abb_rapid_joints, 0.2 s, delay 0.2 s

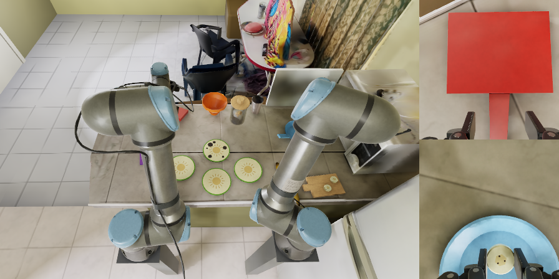R joints 62 -68 113 -141 -96 46, 549 -480 50, 5 -17 -98, -97 -26 0, 32. L joints -83 -116 -101 -54 91 30, 610 250 61, 1 0 -100, -40 -92 0, 56. Camera -191 47 997, 57 -2 -82, -1 -100 1
T_ROB_R: MoveAbsJ [61.8,-68.4,112.8,-141.1,-95.8,46.3], vmax, fine, tool0;
T_ROB_R: g_MoveTo 32.0;
T_ROB_L: MoveAbsJ [-83.0,-116.0,-100.9,-53.6,91.3,30.2], vmax, fine, tool0;
T_ROB_L: g_MoveTo 55.7;

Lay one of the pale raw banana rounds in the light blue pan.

T_ROB_R: MoveAbsJ [61.8,-67.3,113.1,-142.5,-95.8,46.2], vmax, fine, tool0;
T_ROB_R: g_MoveTo 31.7;
T_ROB_L: g_MoveTo 56.3;
